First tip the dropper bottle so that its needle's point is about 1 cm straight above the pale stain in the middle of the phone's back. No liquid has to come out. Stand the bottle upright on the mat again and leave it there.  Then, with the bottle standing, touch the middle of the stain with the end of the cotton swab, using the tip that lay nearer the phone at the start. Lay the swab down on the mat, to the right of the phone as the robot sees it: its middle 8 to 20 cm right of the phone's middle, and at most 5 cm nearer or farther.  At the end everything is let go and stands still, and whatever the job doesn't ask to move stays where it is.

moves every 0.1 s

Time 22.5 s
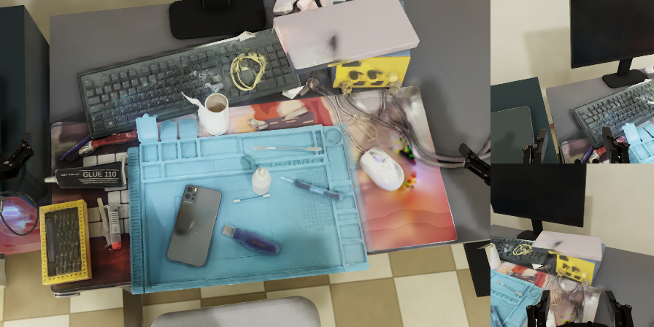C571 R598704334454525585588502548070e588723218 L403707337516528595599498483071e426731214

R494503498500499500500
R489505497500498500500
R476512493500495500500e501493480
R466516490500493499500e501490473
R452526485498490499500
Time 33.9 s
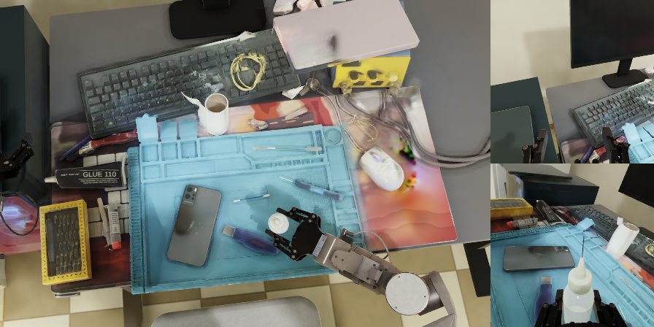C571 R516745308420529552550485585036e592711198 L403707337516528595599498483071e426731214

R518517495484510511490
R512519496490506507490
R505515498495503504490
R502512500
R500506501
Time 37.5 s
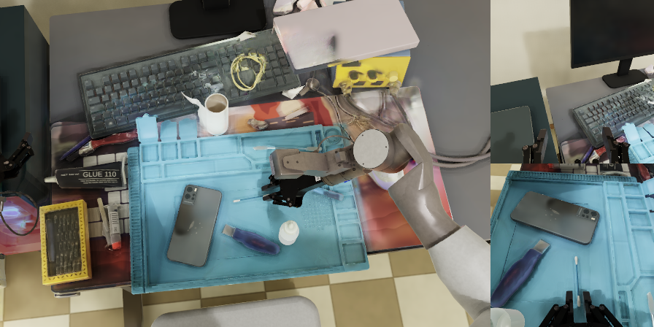C571 R510758325428569490485499599012e601711262 L403707337516528595599498483071e426731214

R484502500499495497500e499488522
R498502501500498497500
hold
hold
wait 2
R500504499
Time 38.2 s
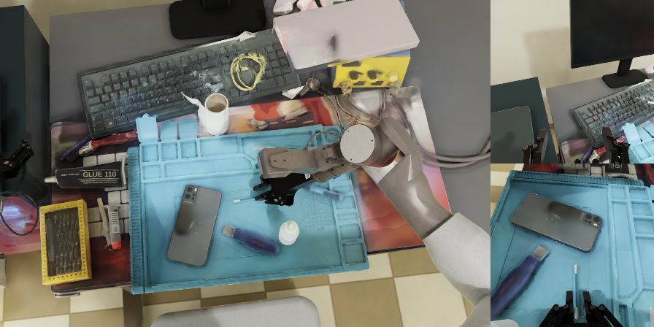C571 R507759325430571488482500598012e600708267 L403707337516528595599498483071e426731214

R500508499
R500511499
R500511499e504493504
R500508500e506491506
R503505501
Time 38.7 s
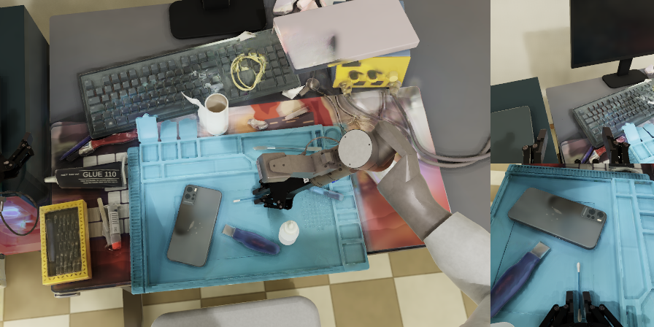C571 R507763324430571487482500598012e601707268 L403707337516528595599498483071e426731214

R501501502
hold
hold
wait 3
R500500500500500500488
R500500500500500500488
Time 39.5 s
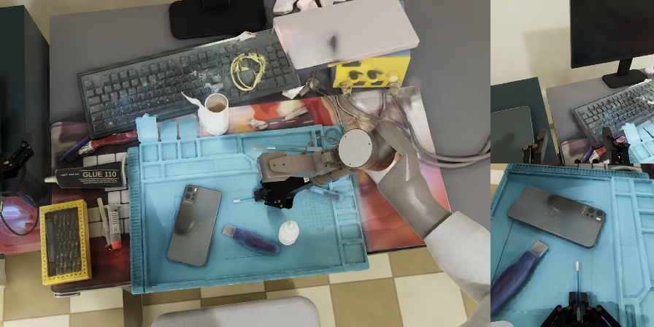C571 R507763325431571487482500598003e602706269 L403707337516528595599498483071e426731214

R500500500500500500495e504493504
Re504493504
R502494501
R500487500
R499483500
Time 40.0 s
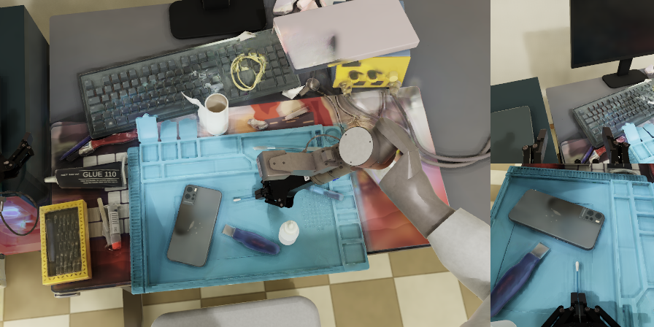C571 R507760325431571487482500598001e603704269 L403707337516528595599498483071e426731214

R500482500
R500489500e506490504
R500495500e505492503
hold
hold
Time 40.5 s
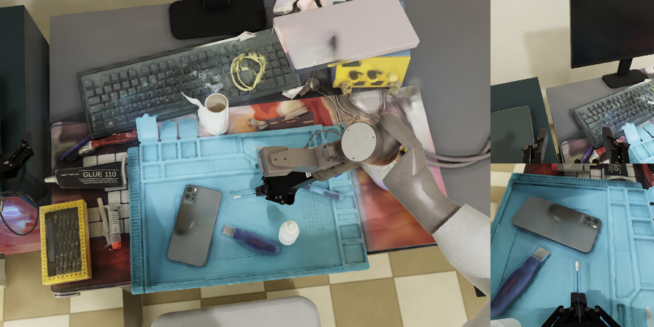C571 R508757325431571488482500598001e604702270 L403707337516528595599498483071e426731214

hold
hold
hold
hold
hold
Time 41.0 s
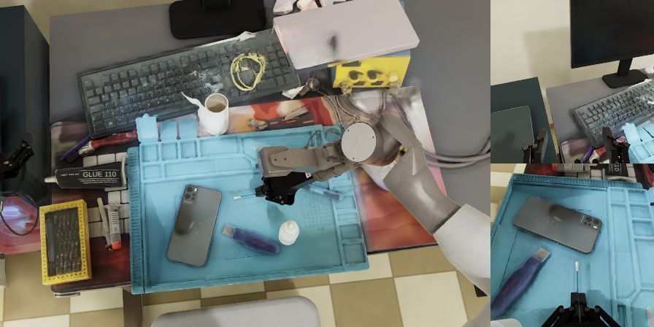C571 R508756325431571487482500598001e604702271 L403707337516528595599498483071e426731214

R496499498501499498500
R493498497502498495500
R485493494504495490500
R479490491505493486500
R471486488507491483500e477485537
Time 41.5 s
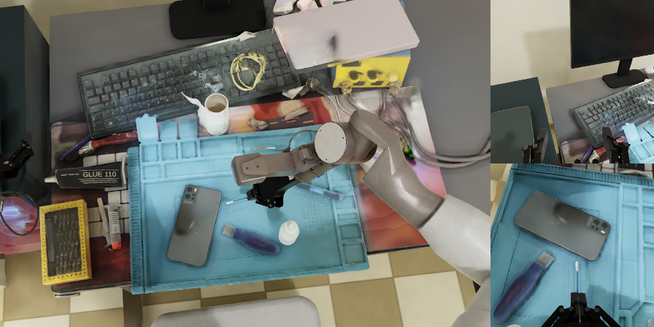C571 R502755322445583488476499597001e599700278 L403707337516528595599498483071e426731214

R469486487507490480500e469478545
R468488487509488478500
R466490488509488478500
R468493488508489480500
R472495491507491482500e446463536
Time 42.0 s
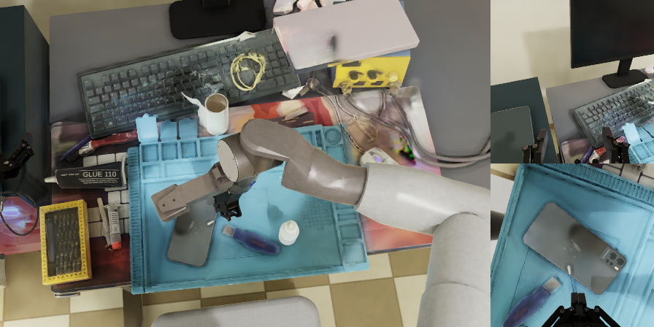C571 R488752315481598492459499591000e579690297 L403707337516528595599498483071e426731214

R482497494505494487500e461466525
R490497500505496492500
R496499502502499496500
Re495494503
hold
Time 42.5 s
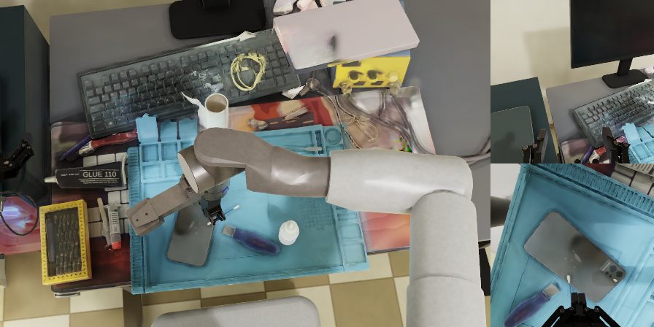C571 R484751314492600496455500589000e569681304 L403707337516528595599498483071e426731214

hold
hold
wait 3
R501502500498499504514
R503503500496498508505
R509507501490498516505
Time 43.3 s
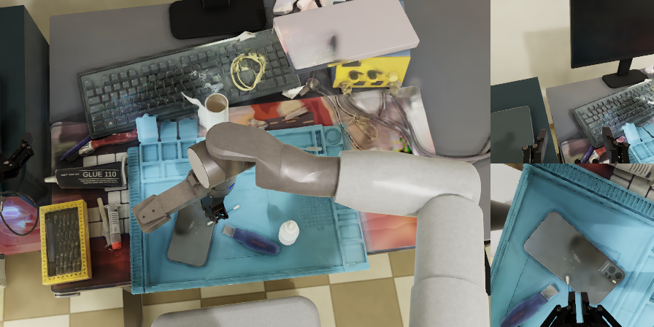C571 R484752315483598491452500588005e573683302 L403707337516528595599498483071e426731214

R512509502486497522500e545513481
R516512504484499524505e545511478
R518512507485499523500
R517513506485498524505
R516513505485498524500
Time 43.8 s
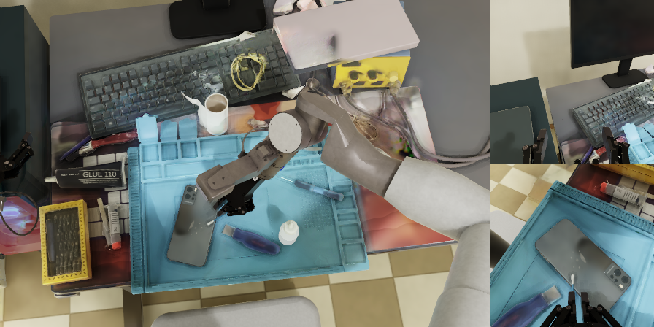C571 R489755316445576465445499584008e590691292 L403707337516528595599498483071e426731214

R514512504488499516500
R510510503492500510500
R503503501497500505500e501498501
Re502495502
hold
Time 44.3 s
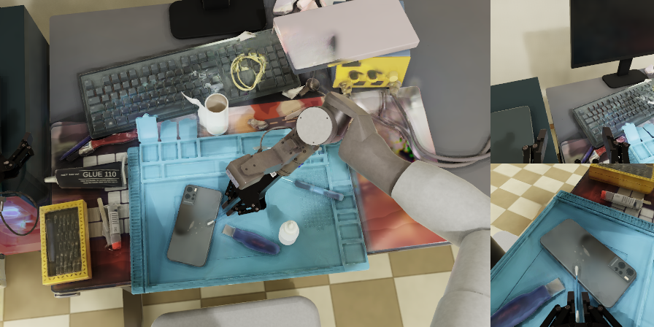C571 R493758316436565458445500584009e591694290 L403707337516528595599498483071e426731214

hold
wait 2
R500503500
R500507500
R500510500
R500512499
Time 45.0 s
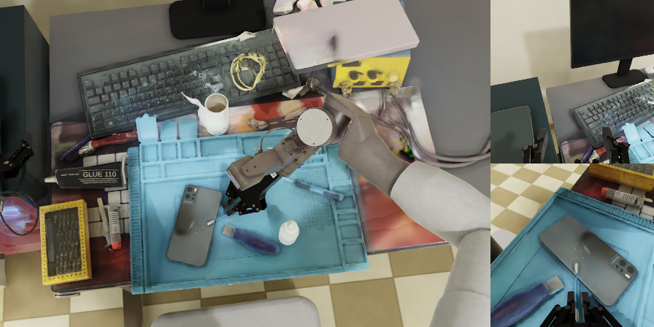C571 R493761317436565458445500583009e590694290 L403707337516528595599498483071e426731214

R500508499e496494506
R500505499e498491507
R501502502
R501501502
hold
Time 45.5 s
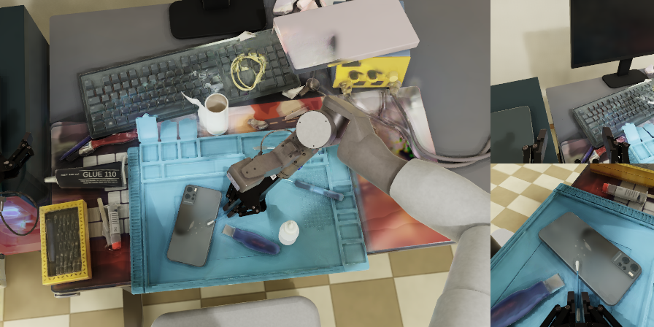C571 R493762317436565458445500584009e590692292 L403707337516528595599498483071e426731214

hold
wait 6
R500500500500499500491
R500500500500499500491
hold
hold
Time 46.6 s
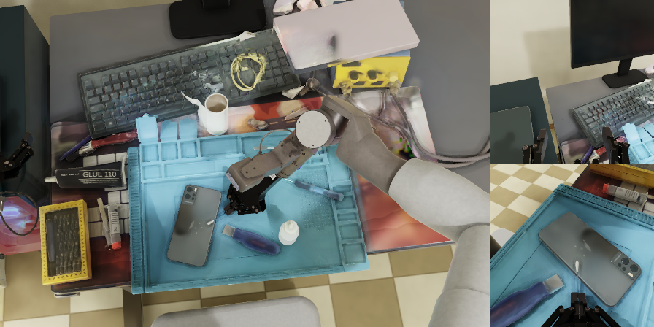C571 R493762317436565458444500583001e589692292 L403707337516528595599498483071e426731214

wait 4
R500493500
R500487500
R500483501
R500482501
R500489501
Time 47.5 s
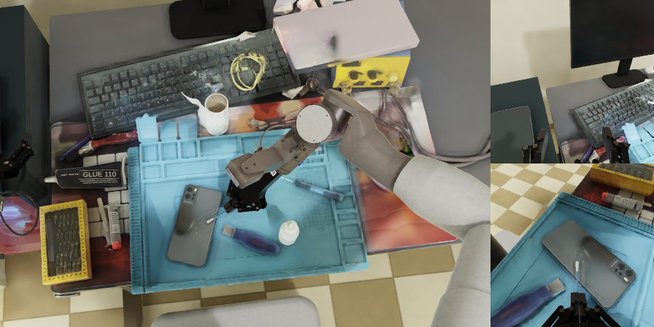C571 R493757316437565457444500583001e591690292 L403707337516528595599498483071e426731214

R500495501e502493502
Re501495502
hold
hold
hold
R498499500501501498500
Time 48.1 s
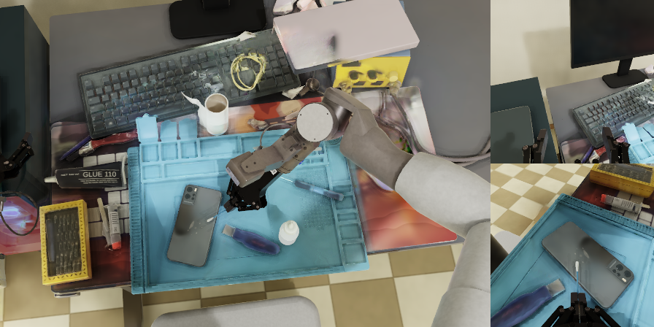C571 R493756317437565458445500583001e591688293 L403707337516528595599498483071e426731214

R497498499503501495500
R494494498507502488500
R493491498511502483500
R489487497514501480500
R487488496515502477500
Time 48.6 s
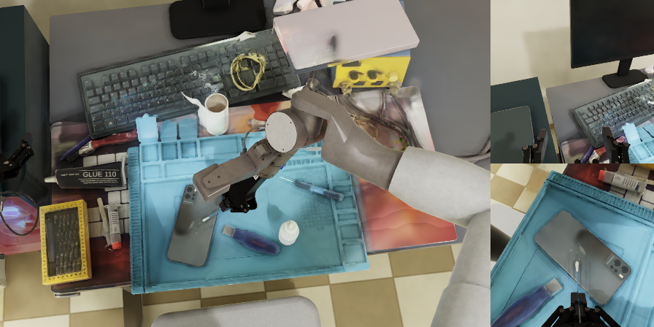C571 R490754317457586473450502587001e588681297 L403707337516528595599498483071e426731214

R485490495515502477500
R486492495515501477500
R487495495513501478500e452471521
R488497495512501480500e448470517
R492499499509500486500
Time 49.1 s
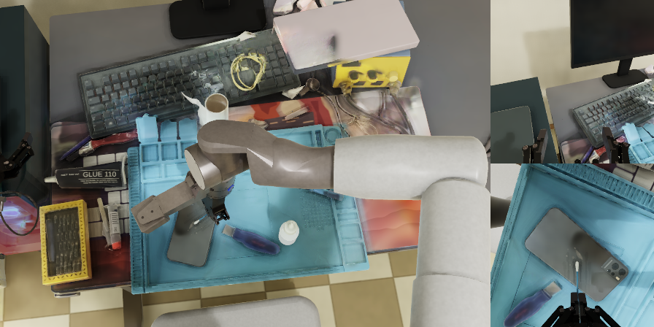C571 R485752314492600495455501589001e569669306 L403707337516528595599498483071e426731214

R494499500506500491500
R499500502503500496500
R499500500
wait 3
R501503500
R501506501
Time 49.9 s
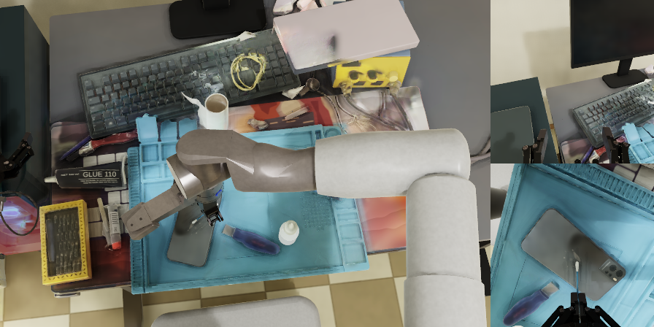C571 R484752315498600499454500589001e563667307 L403707337516528595599498483071e426731214

R501508500
R501509500
R501507500e497495501
R501506500e496493501
R501502502
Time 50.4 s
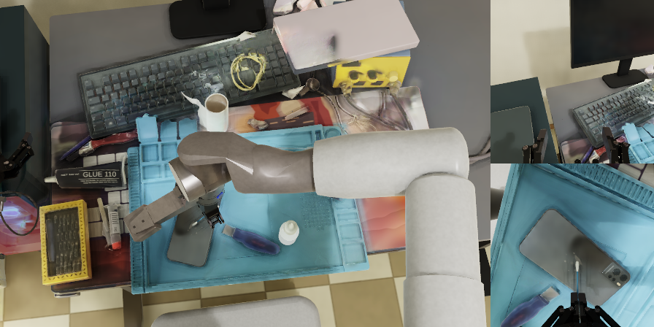C571 R484755314497600499454500589001e563666307 L403707337516528595599498483071e426731214

R501501502
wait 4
R500498500
R501495500
R508492502497501506500
R514491503494501511500
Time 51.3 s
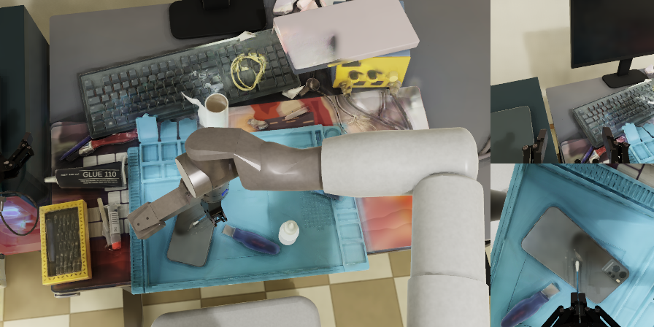C571 R486753315493600496454500589001e568666306 L403707337516528595599498483071e426731214

R525496508491501518500
R530501507489501522500
R538509510487503523500
R538513509486502524500
R533518510489503519500
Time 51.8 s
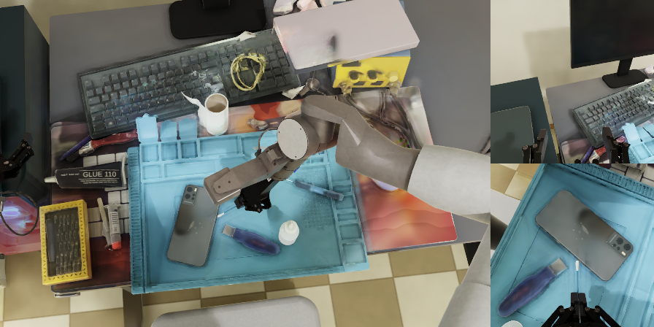C571 R500756319455587478454499589001e595674295 L403707337516528595599498483071e426731214

R527521508491503514500
R514518503495501508500
R509517502498501503500
R501508499
R500505499
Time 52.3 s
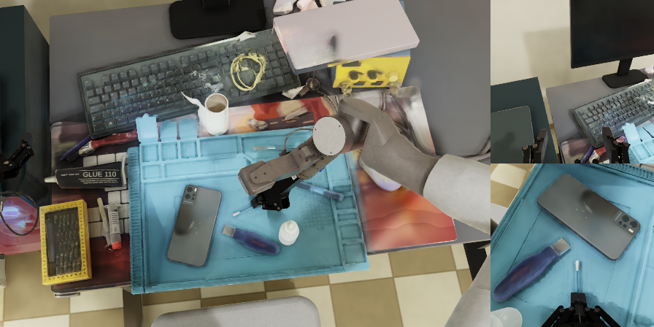C571 R506763320446580473455500590001e600679291 L403707337516528595599498483071e426731214

R499501500500500500514
R499500500500500500510
R499500500500500500506
hold
hold
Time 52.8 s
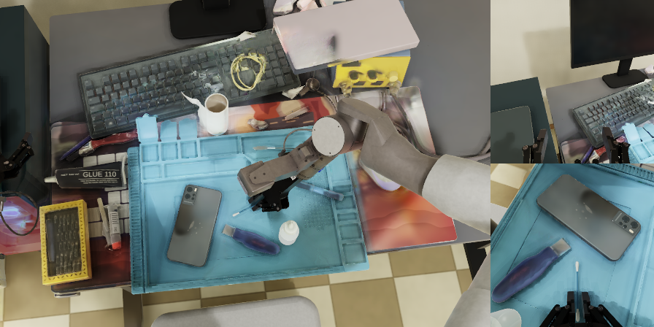C571 R506763320446580473455500589009e600679291 L403707337516528595599498483071e426731214

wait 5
R500495500
R501491500
R501478502500500500509
R502468505500500500509
R504456510501500501528
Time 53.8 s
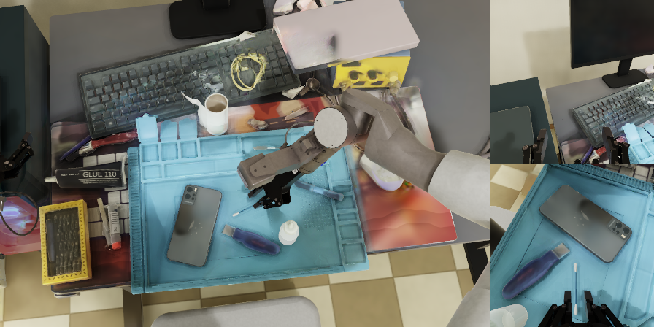C571 R506754321446580473456501590020e601675290 L403707337516528595599498483071e426731214

R506451513501500501523
R507452513501500500537
R507456512501500500525
R506468508501500501524
R504478506501500501512
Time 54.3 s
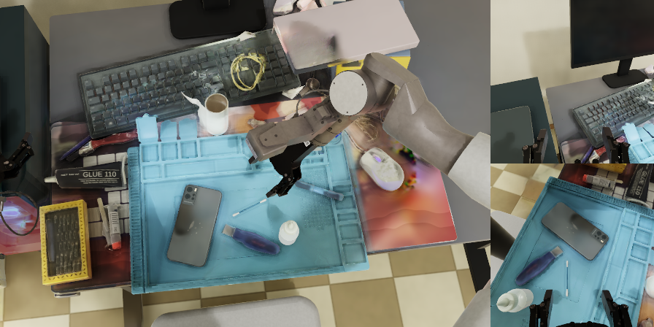C571 R509735326446580473456500590066e604668290 L403707337516528595599498483071e426731214

R503490502500500500507
R501496501
hold
hold
hold
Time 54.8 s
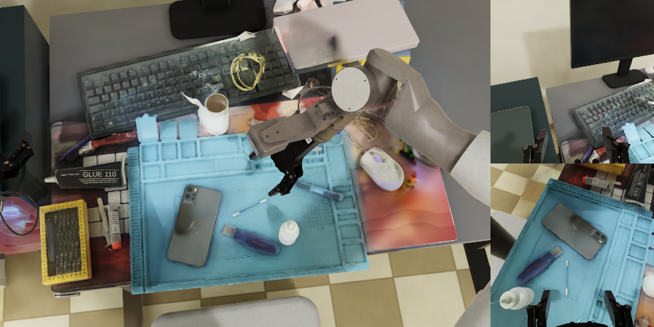C571 R510733327446580474456500590070e604668290 L403707337516528595599498483071e426731214

hold
hold
hold
hold
hold
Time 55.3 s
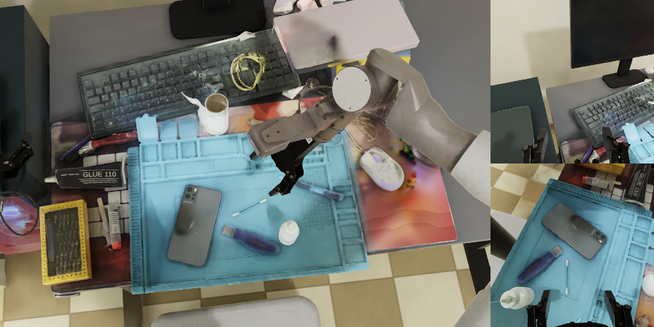C571 R510733327446580474456500590070e604668289 L403707337516528595599498483071e426731214

hold
hold
hold
hold
hold
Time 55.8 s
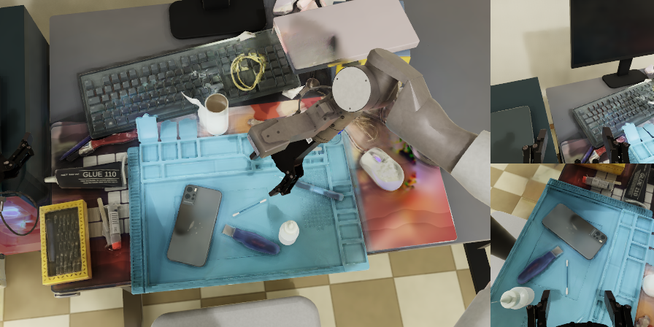C571 R510733327446580473456500590070e604668289 L403707337516528595599498483071e426731214

done
